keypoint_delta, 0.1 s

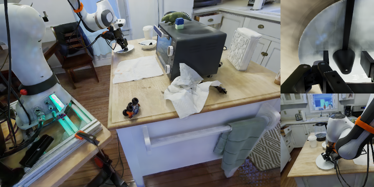R -164 366 1068, 23 95 20, -64 0 77, 51. Camera 390, -7 61 79, 99 11 0

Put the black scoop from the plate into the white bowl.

R500500500497500503503500496
